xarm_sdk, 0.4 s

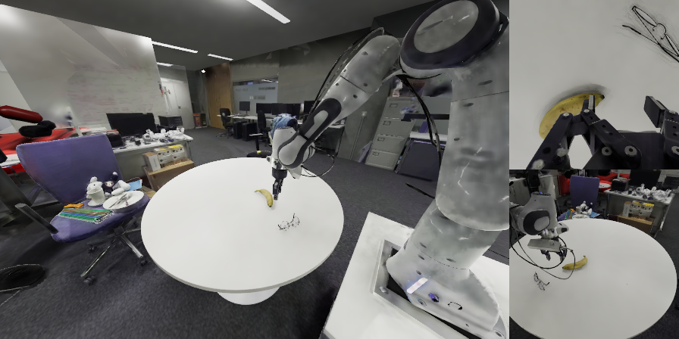R 524 9 115, 0 2 -100, -38 93 2, 68. Camera 168 542 571, 63 -64 -44, -72 -70 0
arm.set_servo_cartesian([524.3, 9.3, 115.3, 178.7, 0.6, -157.8])
arm.set_gripper_position(655)

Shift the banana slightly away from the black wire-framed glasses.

arm.set_servo_cartesian([606.6, -45.8, 90.1, 180.1, -0.1, -199.2])
